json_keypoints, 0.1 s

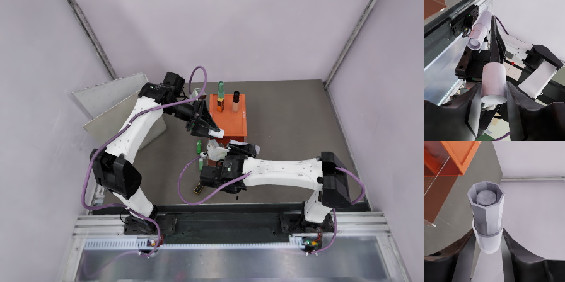R 217 -80 236, 92 -22 -32, 25 -31 92, 30. L 237 41 320, -17 -88 -44, 15 -47 87, 29. Camera -155 30 924, 51 3 -86, -1 -100 -4
{"right": {"points": [106.7, -53.7, 274.7, 211.1, -71.9, 213.1, 223.4, -87.5, 259.0]}, "left": {"points": [257.2, 147.0, 372.7, 240.3, 29.9, 341.0, 233.0, 52.6, 298.5]}}

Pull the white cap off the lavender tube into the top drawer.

{"right": {"points": [106.7, -54.6, 276.4, 215.7, -77.2, 230.5, 220.4, -83.4, 249.0]}, "left": {"points": [256.7, 146.9, 373.1, 237.0, 36.5, 329.3, 234.0, 45.8, 311.8]}}
